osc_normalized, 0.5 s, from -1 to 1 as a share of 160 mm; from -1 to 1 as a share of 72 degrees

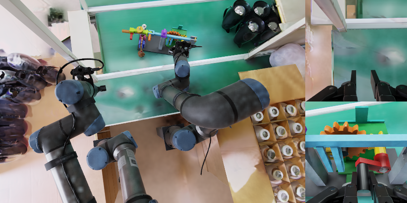R 592 -343 128, 74 -23 -63, -30 -95 0, 19. L 350 184 260, 26 0 -97, 0 -100 0, 23. Camera 140 -14 994, 13 -11 -99, -18 -98 8

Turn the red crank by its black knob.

[-0.012, -0.039, -0.225, 0.000, 0.000, 0.000, 1.00, 0.000, 0.000, 0.000, 0.000, 0.000, 0.000, 0.48]
